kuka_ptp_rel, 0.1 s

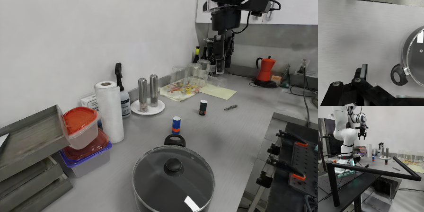R joints 8 -13 10 -132 4 111 10, 410 149 382, -16 0 -99, -11 99 2, 82. Camera 246 656 523, 56 -68 -48, -77 -64 1

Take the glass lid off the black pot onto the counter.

PTP_REL {A1 0.45, A2 0.91, A3 0.62, A4 -0.11, A5 -0.10, A6 1.33, A7 0.55}
GRIP(82.6)
